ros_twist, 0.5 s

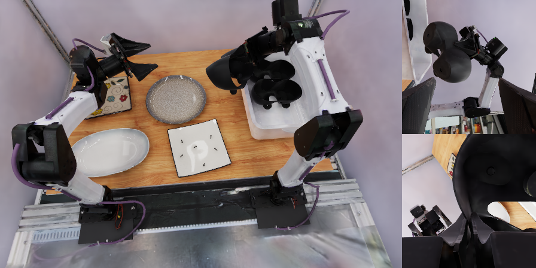R 395 -171 319, 56 46 -69, -58 -38 -72, 7. L 397 104 339, 49 -87 6, 1 8 100, 76. Camera -166 -18 847, 47 -3 -88, -8 -100 -1

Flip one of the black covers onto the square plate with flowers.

right_twist: {linear: {x: 0.020, y: 0.109, z: 0.003}, angular: {x: 0.25, y: -0.25, z: 0.28}}
right_gripper: {position: 0.000}
left_twist: {linear: {x: 0.000, y: 0.000, z: 0.000}, angular: {x: 0.00, y: 0.00, z: 0.00}}
left_gripper: {position: 0.075}
